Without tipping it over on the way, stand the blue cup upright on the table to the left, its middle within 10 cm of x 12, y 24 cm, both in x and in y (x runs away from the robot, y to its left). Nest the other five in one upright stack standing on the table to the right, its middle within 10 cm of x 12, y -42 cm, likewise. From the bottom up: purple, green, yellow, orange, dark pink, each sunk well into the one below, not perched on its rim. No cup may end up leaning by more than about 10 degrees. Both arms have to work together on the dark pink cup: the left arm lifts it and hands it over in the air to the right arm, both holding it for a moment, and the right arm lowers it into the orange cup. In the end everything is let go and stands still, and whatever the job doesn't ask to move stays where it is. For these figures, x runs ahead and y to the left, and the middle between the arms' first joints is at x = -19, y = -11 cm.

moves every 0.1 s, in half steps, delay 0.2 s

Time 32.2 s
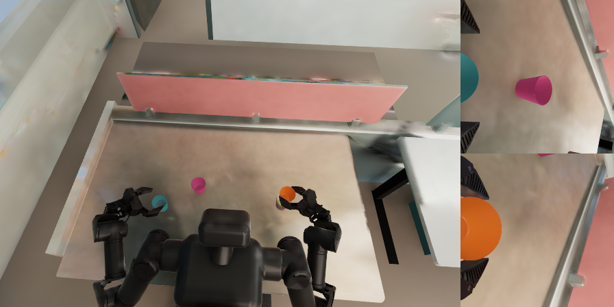C560 R577799362452558566581500559080e584779240 L418807360565559548559500419109e401776249

R500534496
R498514496498498500514
R498504500500498498512
R498502500500498500526
R498500500500500500520
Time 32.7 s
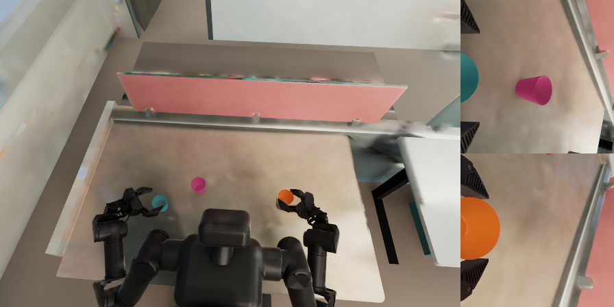C560 R577804362452559565581500559091e586778237 L418807360565559548559500419109e401776249

R498464500500500500514e526488502
R498428500500500500506e539488513
R504446502
R502478504
hold
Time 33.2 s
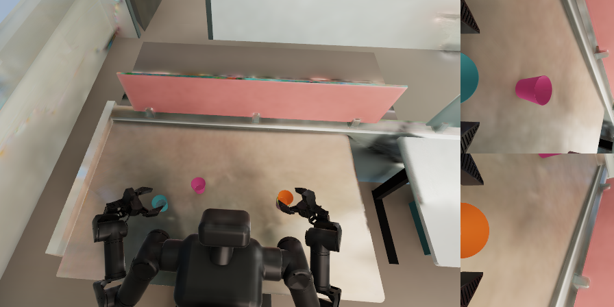C560 R576796362452559566581500559108e589776238 L418807360565559548559500419109e401776249

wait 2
L513502509e500504506
L546508531502504496500e500512526
L589510557502510494500e498520552
L622514571501514492500e496526575
L640512574502518496500e496524585
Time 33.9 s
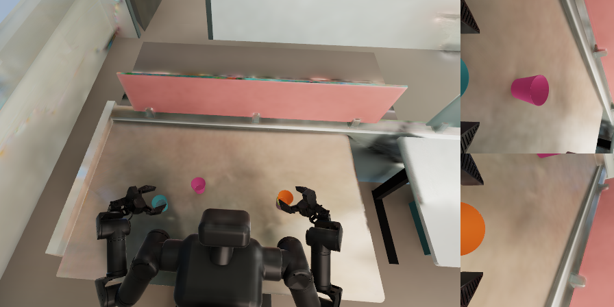C560 R576796362452559565581500559108e589776239 L427809365567557547557499418109e400778254

L641514561500518500500e499520586
L628512548502518502500e498512578
L601512532500514504500e499506562
L561508517500508504500e499504540
L527500508e501502516
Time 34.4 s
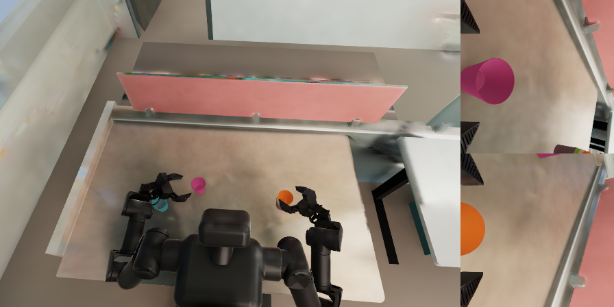C560 R576796362452559565581500559108e589776239 L459813380573557537545500411109e400782271

L504500502
hold
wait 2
L502512504
L506524504
L508530503
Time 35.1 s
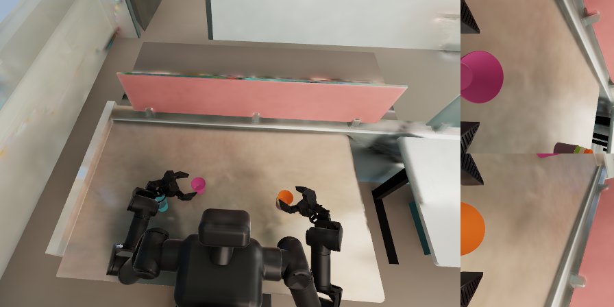C560 R576796362452559565581500559108e589776239 L461814381573558537545500410109e400782275

L508528503
L508528505
L510528503
L510528503
L508522503
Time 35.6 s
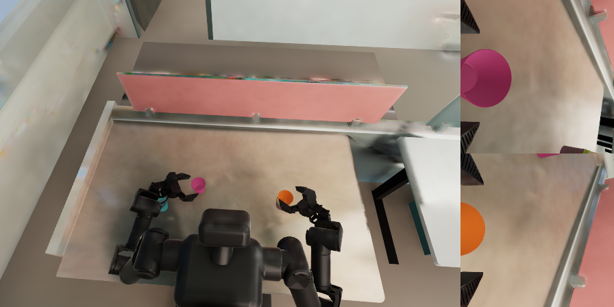C560 R576796362452559565581500559108e589776239 L463822381573558537545500410109e402783275

L506522504500500500472
L508526505500500500472
L510530505500500498476
L510528503500500498488
L506524504
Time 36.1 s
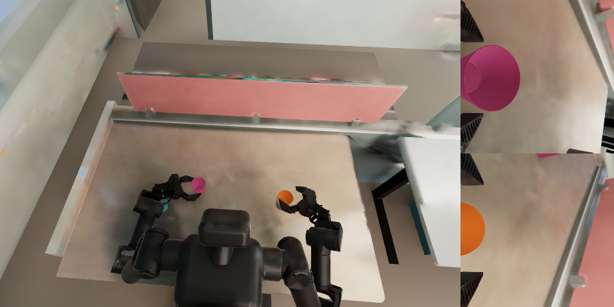C560 R576796362452559565581500559108e589776239 L465828382573557536544500410081e404785276

L504516502500500500485
L502510502500500500485
L502502502500500500488
L502500502500500500495
L502470500
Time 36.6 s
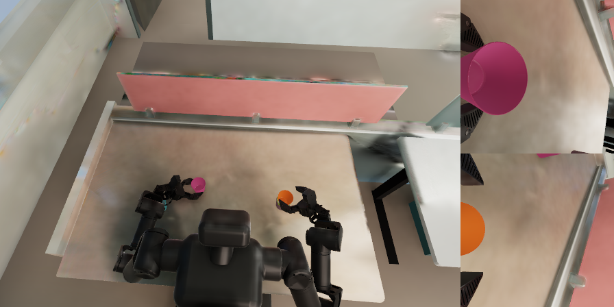C560 R576796362452559565581500559108e589776239 L465831383573557536544500410067e405785276

L502440500
L520412496
L537402489
L531436490
L510476497
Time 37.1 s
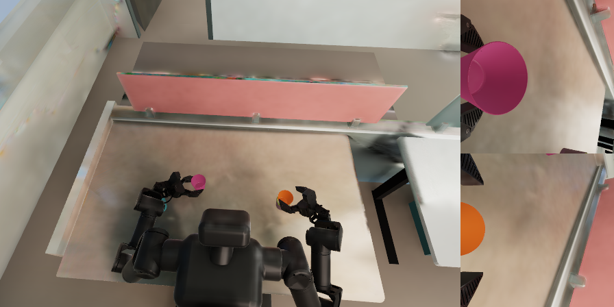C560 R576796362452559565581500559108e589776239 L469817381573558536545499411067e403784276

hold
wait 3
L512498497500504498500e502502506
L548492492500510496500e512506521
L595482487499522492500e525512542
L635472476497532490500e539516563
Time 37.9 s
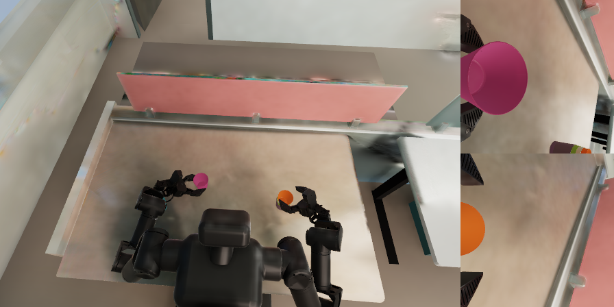C560 R576796362452559565581500559108e589776239 L476813380576556532540499408067e406785281

L656462468499540492500e546514577
L667454453502546494500e553508586
L664452439502548498500e555500590
L649456430504548502500e553494588
L627462430506546506500e548486583
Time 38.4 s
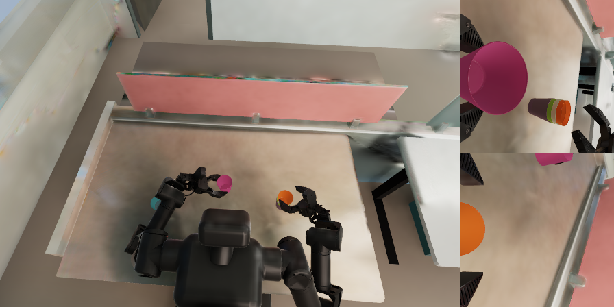C560 R576796362452559565581500559108e589776239 L511805370585552504508496400067e415787296

L597472434507540508500e542484571
L566482449507530508500e532484554
L538490469504518506500e521490533
L515498487502508504500e509494515
L506500498
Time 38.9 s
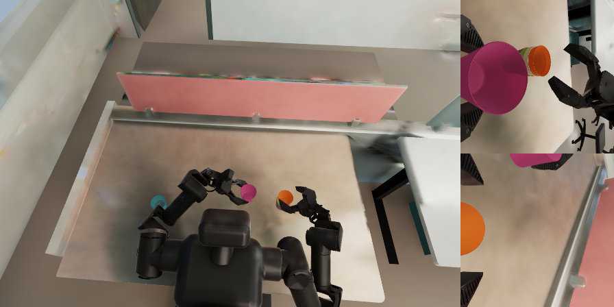C560 R576796362452559565581500559108e589776239 L533798355580557481477500403067e424784311

hold
hold
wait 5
R473488508502490502500e511502513
R405458521506466506500e536504551
R335430519509438507500e561500596
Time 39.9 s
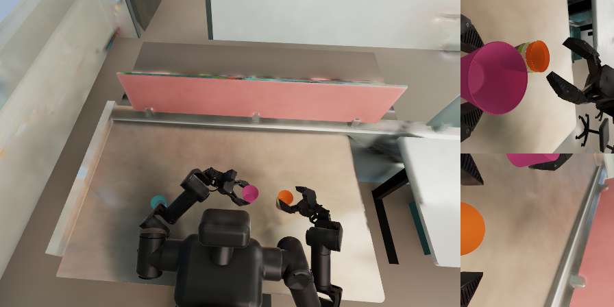C560 R572793363447557563577500564108e594776245 L534798355579558481476500403067e425784312

R309420494506422502500e578488622
R329432465502422494500e578472626
R378456449499434490500e564464605
R433478461497460492500e541470565
R475494484498484496500e518486529
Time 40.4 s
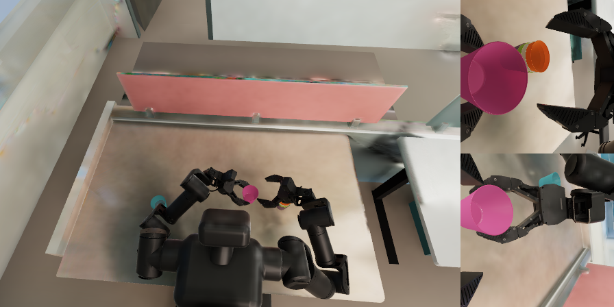C560 R534779357421557523528500596108e606773263 L534798355579558481476500403067e425784312

R496500496
hold
hold
hold
R494512502500500500484
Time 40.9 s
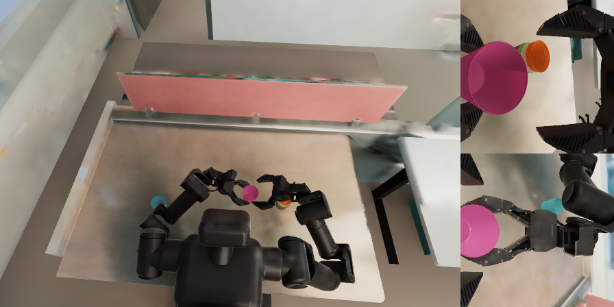C560 R532778355421558519523500597108e609770269 L534798355579558481476500403067e425784312

R488522507500500500484
R482528505500500500486
R482526503500500500493
R482526503
R482526505
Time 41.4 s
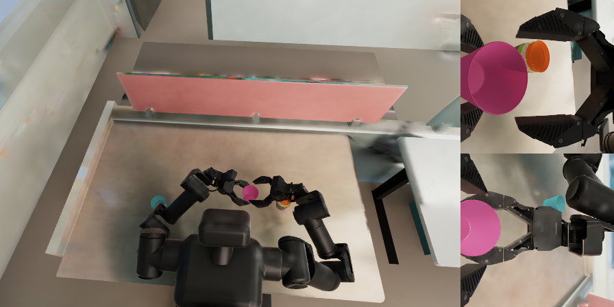C560 R529783357422559520524499597092e609771269 L534798355579558481476500403067e425784312

R486516501498500500484
R492506501498500500484
R496502502500500502487
R498500500500500502495 Le492496505
Le492496505
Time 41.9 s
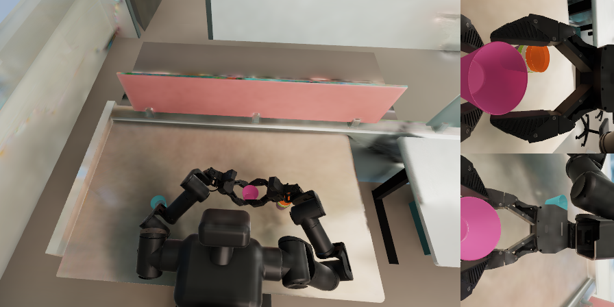C560 R527786358421559519523500597080e608772269 L534799355579558481477500403067e425784313

hold
hold
R498500500500500500506
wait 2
L498498500500500498518
L498498500500500498518
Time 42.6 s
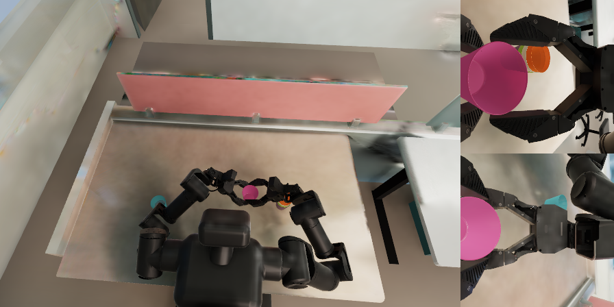C560 R527786357421559519523500597080e608772269 L534799355579558481477500403067e424783313

L496498502500500500537
L494498502500500500529
R500474500 L471460508500500500519
R500450500 L447422514500500500508
R502460504 L463440519
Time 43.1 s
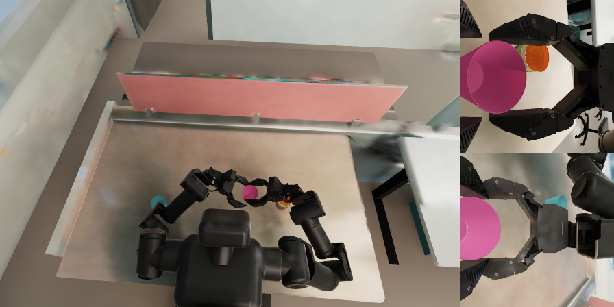C560 R527783357421559518524502597080e608772270 L530794355579557479475499403108e423782314

R504484504 L489480511
hold
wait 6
R510502505500504500500e499500492
R539502515500510502500e500500476
R580506526500520504500e500500454
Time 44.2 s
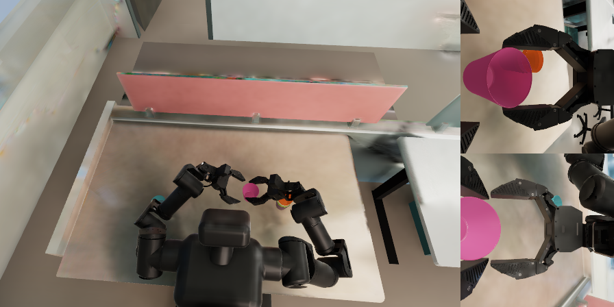C560 R528780358421559519524500597080e608771271 L527788357580557481476500403109e420781316

R621512529498528504500e501496434
R648516521498532502500e502490424
R661516510498534500500e500484420
R654516496498532498500e500482426
R627512488500526496500e499482438
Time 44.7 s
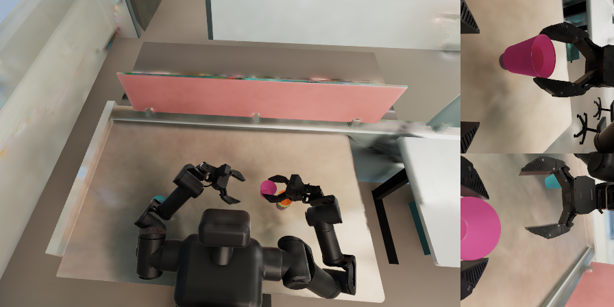C560 R561782363428558538547500588080e609769258 L527788357580557480476500403109e420781316

R583508488500516498500e499488460
R536506493498506500500e499496484
R508504497
hold
hold
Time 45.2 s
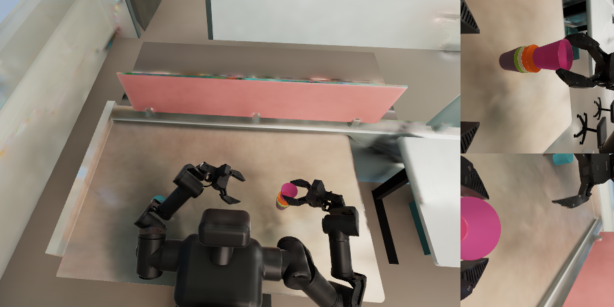C560 R575783361432559544555500584080e609767249 L527788357580557480476500403109e420781316

hold
R502530502
R500560502
R498580496
R498558496
R498548496
